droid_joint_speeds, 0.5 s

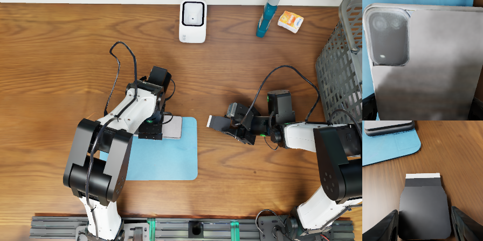R joints 6 106 35 11 -47 -50, 311 -94 19, 27 76 -59, 94 -33 0, 46. L joints -21 113 70 -47 -1 -104, 322 133 16, -1 2 -100, 99 -12 -1, 76. Camera 41 60 919, 31 -1 -95, -5 -100 0

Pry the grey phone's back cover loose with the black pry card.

[0.00, 0.02, -0.01, 0.04, 0.01, 0.00, 0.66, 0.00, 0.00, 0.00, 0.00, 0.00, 0.00, 0.37]
